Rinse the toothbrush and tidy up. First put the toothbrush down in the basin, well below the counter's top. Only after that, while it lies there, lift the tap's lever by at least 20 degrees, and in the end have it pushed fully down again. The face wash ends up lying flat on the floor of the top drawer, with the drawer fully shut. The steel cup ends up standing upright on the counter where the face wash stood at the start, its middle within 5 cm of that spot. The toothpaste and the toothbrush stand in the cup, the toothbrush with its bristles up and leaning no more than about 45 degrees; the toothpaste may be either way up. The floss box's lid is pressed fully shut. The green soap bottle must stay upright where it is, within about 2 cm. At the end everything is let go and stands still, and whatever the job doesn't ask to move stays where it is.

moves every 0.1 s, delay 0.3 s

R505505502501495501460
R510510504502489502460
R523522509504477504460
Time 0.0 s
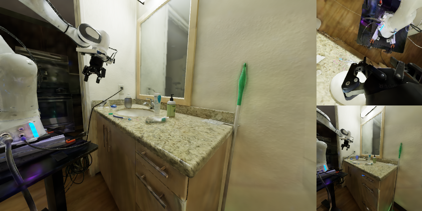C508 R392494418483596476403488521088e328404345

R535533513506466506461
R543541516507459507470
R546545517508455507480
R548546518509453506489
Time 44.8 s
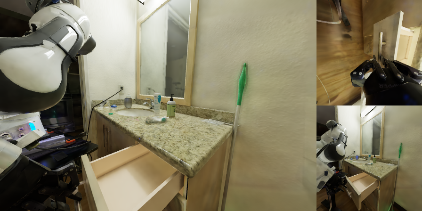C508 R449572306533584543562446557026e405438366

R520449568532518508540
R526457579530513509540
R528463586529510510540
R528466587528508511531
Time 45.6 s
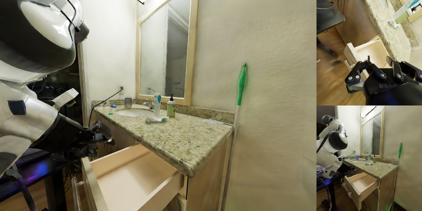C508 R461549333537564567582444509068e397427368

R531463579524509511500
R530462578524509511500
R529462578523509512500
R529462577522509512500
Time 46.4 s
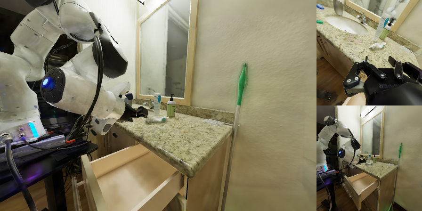C508 R480536380534540585592468478078e393423377

R532467571518509514500
R527472557514507512500
R522477543511506509500
R514482522507505506500
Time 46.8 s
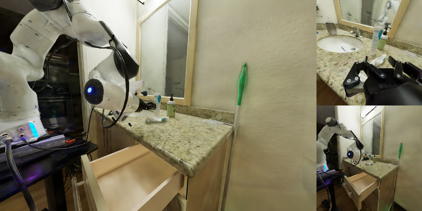C508 R489527403536528589593486467078e391422381

R509486508505504503500
R506489500503503502500
R505490498502503501500
R504491498502503501500
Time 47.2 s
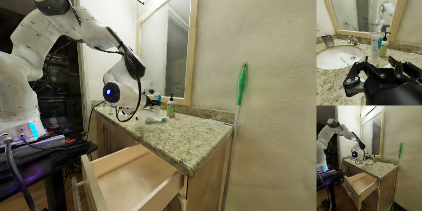C508 R494523417537522590593498462078e391422385

R504491498502503501500
R503491499
R501493499
R500496500
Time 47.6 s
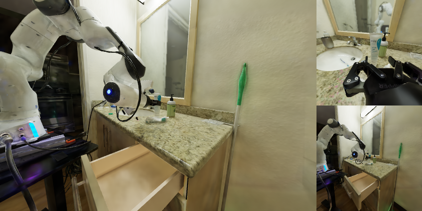C508 R495522417538522590592499461078e391422385

hold
R498501500
R497502500
R498502500
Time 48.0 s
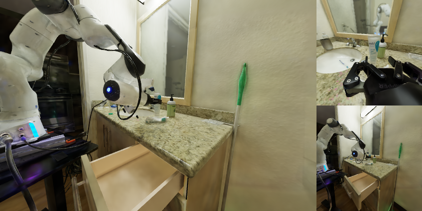C508 R496520417539521590592500460078e390421384

hold
hold
hold
hold
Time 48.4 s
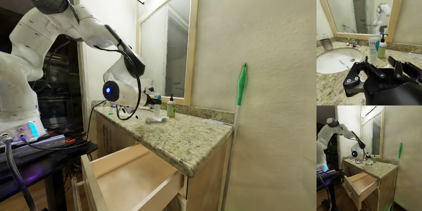C508 R495521417539521589591501460078e390421384

R501501506
R503502512
R507506526
R511510537
R514511540
R516513540
R517514534498498499500
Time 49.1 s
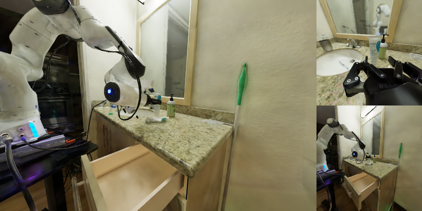C508 R496521420540520589591501459078e390421385

R518516528498498499500
R517516521
R516515516
R513513511
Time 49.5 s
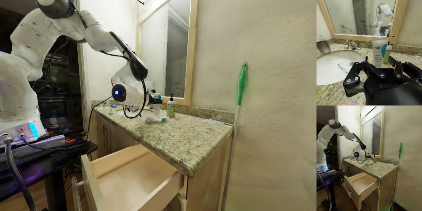C508 R498521431540519590591501459078e390422388

R511512508
R509511505
R508510504
R508510504
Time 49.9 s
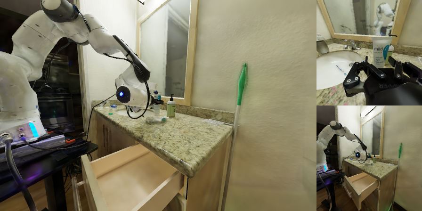C508 R500523435540519590591501459078e392424390

R508510504
R507509504
R505507503
R503504501
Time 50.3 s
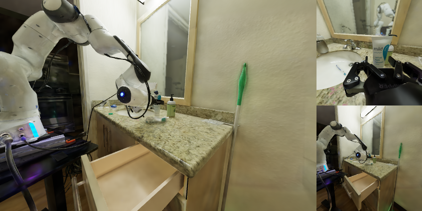C508 R501523436540519590591500459078e392424390

hold
R500498498
R499497498
R498497499
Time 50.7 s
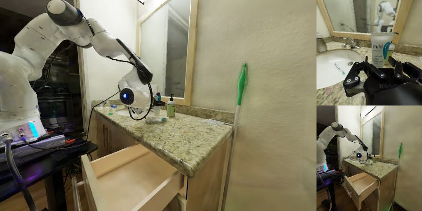C508 R502526437539521590592500460078e394427391

R498498500
R498498501
R498498501
R498498501
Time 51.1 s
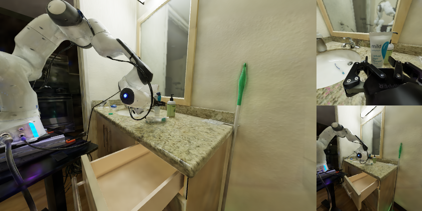C508 R503526436539521590592500460078e394427392

R498498500
R498498500
R498498500
R498498500
R498498500
R498498500
R498498500
R498498500
R498498500500500500460
R498499500500500500460
R498499500500500500460
R498500500500500500460
R498500500500500500460
R499500500500500500460
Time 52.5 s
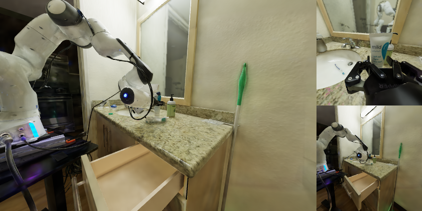C508 R503525436539521590592500460061e394427392

R499501500500500500460
R500501500500500500460
R500500500
hold
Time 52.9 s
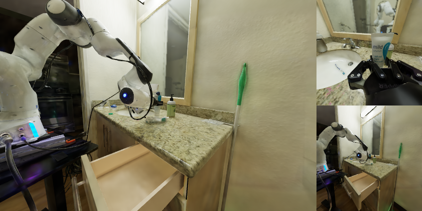C508 R502525436539521590592500460046e393426391

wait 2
R499495499
R499489498
R495474488497499498490
R492461479494498497490
R485449460486495494490
R480442445479494491490
R475445432473492489490
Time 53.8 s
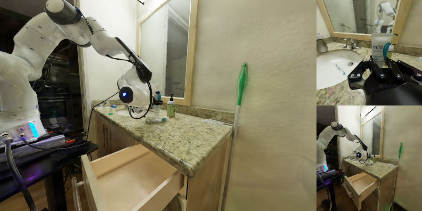C508 R501523436539521590592499461046e392424390

R472450426469491488490
R472468422466490489490
R473485419464489489490
R477503418462489490490
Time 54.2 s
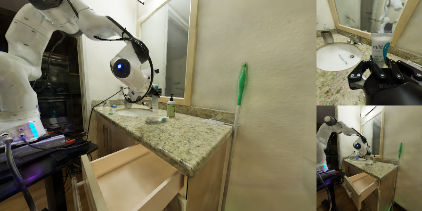C508 R496509420533536587594484471046e381414384

R481516418461488490490
R484526419461487490490
R487531420461486491490
R489536421461485492490
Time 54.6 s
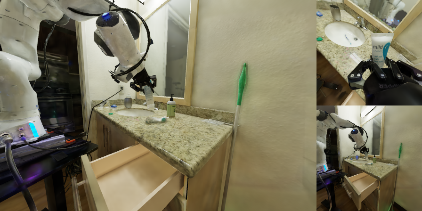C508 R487505394528562573595469491046e369406376

R491538422461484493490
R493542424462483494490
R495546425462482496490
R497554428462480498490
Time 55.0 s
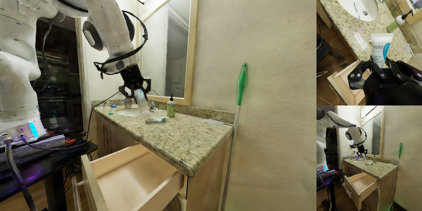C508 R481516370524585548592465517046e366405374

R500560431462478501490
R502566436463477503490
R505570438463477505490
R509570451471482504490
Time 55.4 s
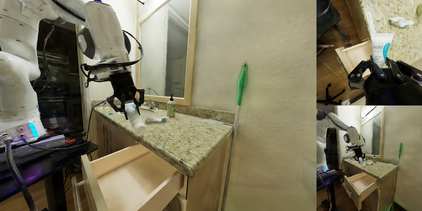C508 R475531350520596520586473543046e370407376

R512568463477486502490
R515564475486491501490
R518560481491494499490
R521553484495496498490
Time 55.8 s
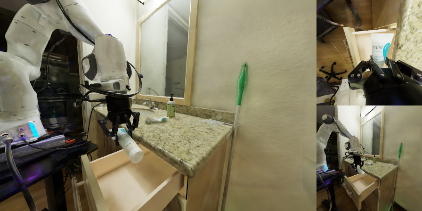C508 R472551336513599494577493564046e383415383

R522549486497497497490
R522542488497497497490
R522538489497497497490
R521529490497497497490
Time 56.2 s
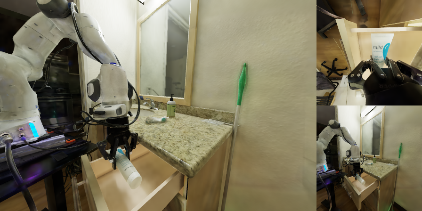C508 R470570333511599487574500567046e394426385

R521522491498498497490
R520513491498498497490
R519506491498498497490
R518502491498498496490
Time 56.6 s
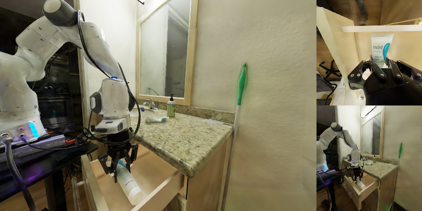C508 R471581333511598487574501568046e401433383

R518501492498498496490
R517501492498498497490
R516501492498498497490
R514501492498498498490
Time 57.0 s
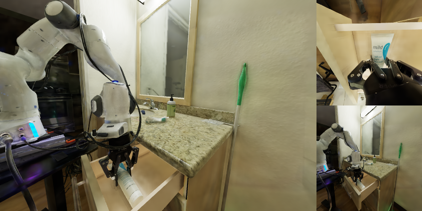C508 R472583333511598486574501567046e402435383

R509502494
R505502497
R501502499
hold
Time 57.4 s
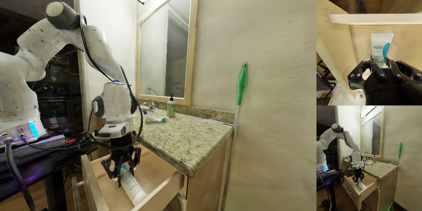C508 R475583331514598485573500568046e403436383

hold
R499498501
R499498502
R499498502
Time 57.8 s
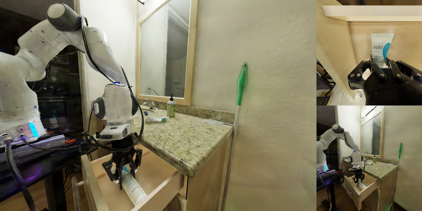C508 R476584330514598485573501569046e404437383

R499498501
R499498501
R499498501
R499498502
R499498502
R499498501
R499498501
R499498501
R499498501
R499498501
R498499501
R498499500
R497500500
R497500500
R497500500500500500520
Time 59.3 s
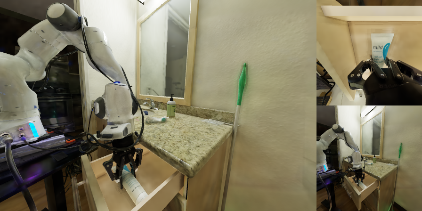C508 R476583330514598485572500569046e404437383

R498500500500500500520
R499500500500500500520
R500500500500500500515
R500501500500500500506
R499502500
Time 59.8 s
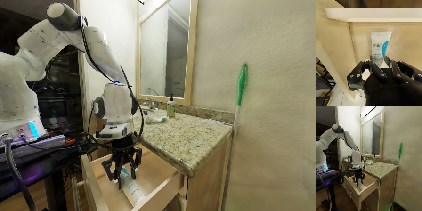C508 R476583330514598485573500569056e404437383

R499502500
R500502500
hold
hold
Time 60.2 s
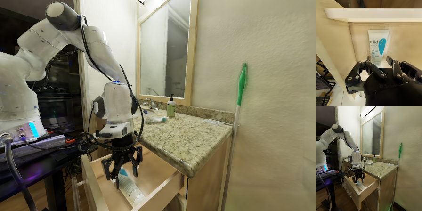C508 R476583331514598485573500569066e403436383

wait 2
R501494500
R501486500
R501467499
R500450500
R494436498503500501500
R487429498506500501500
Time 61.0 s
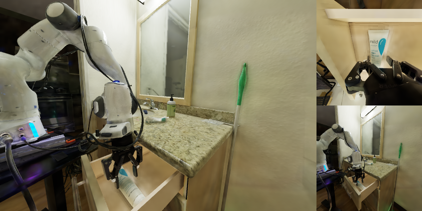C508 R476582330515598484572500569066e403435383

R472435484513498499500
R459442471519497498500
R446458458523494497466
R440469451524493495466
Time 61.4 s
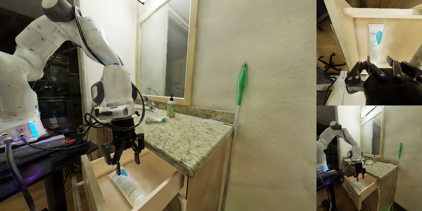C508 R478565328517597484572499570066e396427384

R439486452520492494468
R440499456515492495478
R446514465516493494487
R452524472519494493500
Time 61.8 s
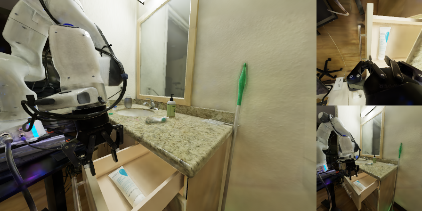C508 R463555313520598502569484571049e385416369

R477526491527498490500
R499527505533501489500
R517527511527501491500
R524529511518500495500
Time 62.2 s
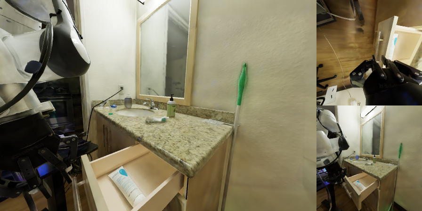C508 R445558302526594520564468570032e380414357

R523531509509499498500
R521529510505499499500
R518526508503499500500
R515524505
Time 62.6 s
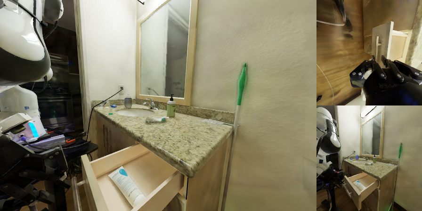C508 R445564306534584542561446558032e384420348

R512520501
R510517498
R507512495
R506509494
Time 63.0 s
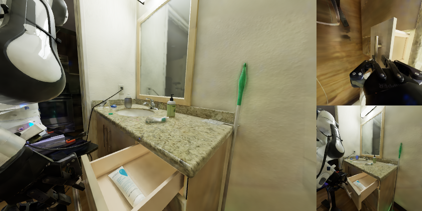C508 R449571310534583545560444557032e389425347

R506507494
R506506494
R506506494
R506506494
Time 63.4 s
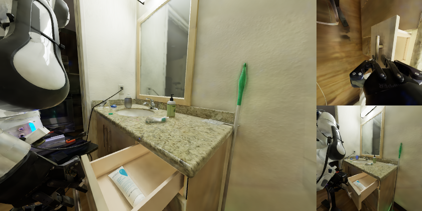C508 R450573311534583545560444557032e390426346

R505505495
R504504496
R502502498
hold
hold
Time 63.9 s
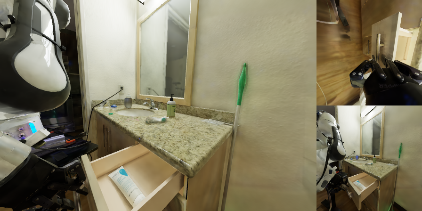C508 R451574310534583544560445558032e391427346

R499498501
R499498501
R499498501
R499498501
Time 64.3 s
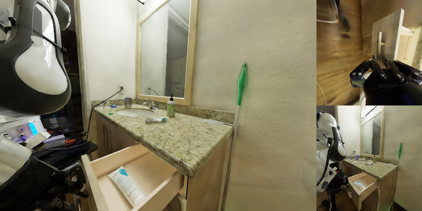C508 R452575309534583544560445558032e392428345

R499498501
R499498501
R499498502
R499498502
R499498502
R499498501
R499498501
R499498501
R499498501
R499498501
R499498501500500500468
R499498501500500500468
R499498501500500500470
R498499501500500500480
R499499501500500500487
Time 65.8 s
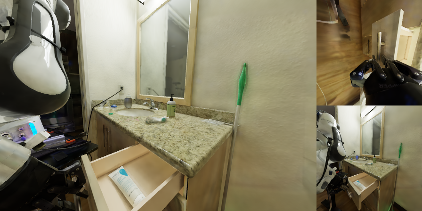C508 R452575309534583545560444557025e392428345

R499499501500500500487
R499499501500500500487
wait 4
R503499505502500498490
R507499509503500497490
R520498521507500493490
R532498532511500489490
R544498544515499485490
R552497551517498482490
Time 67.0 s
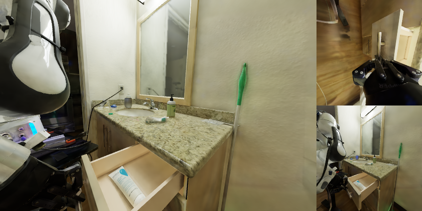C508 R452575309535582545560444557013e392428345

R556497555519498481490
R557497556520498481490
R556497555519497481490
R555498554519497481490
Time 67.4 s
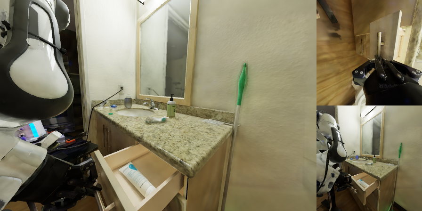C508 R461574318544573551554432550013e393430343

R552498551517497483490
R550498548516498484490
R545498544513498487490
R542499540511498489490
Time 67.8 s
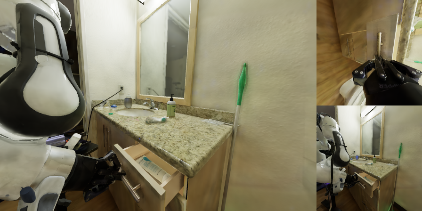C508 R474574331555557561542418539013e396436341

R537499535509498491490
R534499532508498493490
R530499529506498494490
R528499527505498495490
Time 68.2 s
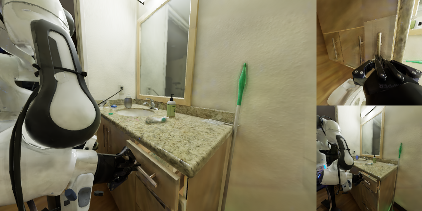C508 R485573341559546566534411532013e399441340

R527499525505499496490
R526500525504499496490
R523500522504499497490
R521500520503499497490
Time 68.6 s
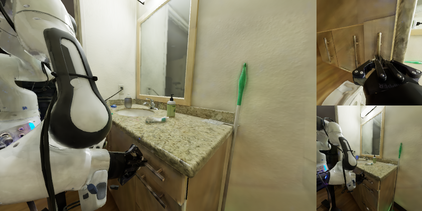C508 R490573346560543568531410529013e401443341

R518500517503499498490
R516500514503499498490
R515500514503499498490
R515500514503499498490
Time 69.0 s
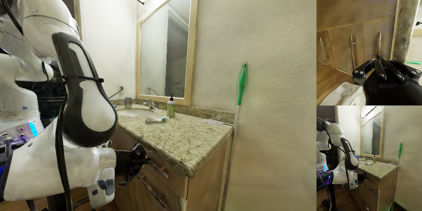C508 R493573349560541568530409529013e402445342

R515500514503499498490
R515500514503499498490
R515500514503499498490
R515500514503499498490
R508500508503499498517
R501500502503499498517
R502500502503499498517
R501503499502500499509
R495503492
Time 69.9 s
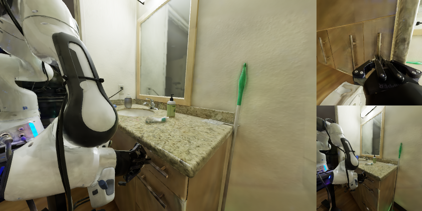C508 R493573350560541568530409528016e402445342

R491501486
R475493477498496500500
R460486470495492501500
R442479475489480503500
